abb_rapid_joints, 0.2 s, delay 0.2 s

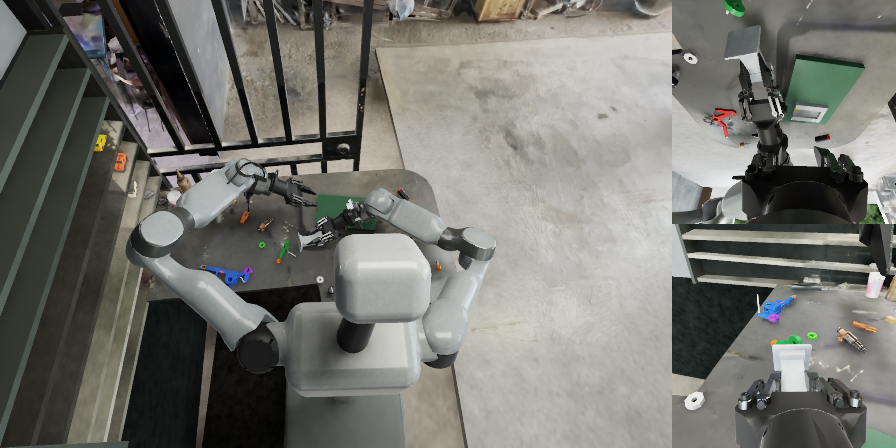R joints 7 56 -55 82 48 -6 -55, 440 130 57, -23 84 -49, 96 27 3, 32. L joints 111 47 -62 -88 94 4 -54, 522 101 208, 7 -77 -64, 100 8 0, 48. Camera -184 39 1283, 49 -1 -87, -2 -100 0
T_ROB_R: MoveAbsJ [6.9,55.6,-55.1,81.5,48.5,-6.1,-55.3], vmax, fine, tool0;
T_ROB_R: g_MoveTo 31.9;
T_ROB_L: MoveAbsJ [110.9,46.8,-61.9,-88.0,94.4,4.1,-53.6], vmax, fine, tool0;
T_ROB_L: g_MoveTo 48.1;

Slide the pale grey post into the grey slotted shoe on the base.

T_ROB_R: MoveAbsJ [11.4,49.5,-56.6,92.3,37.3,-6.6,-49.5], vmax, fine, tool0;
T_ROB_R: g_MoveTo 0.0;
T_ROB_L: g_MoveTo 49.1;
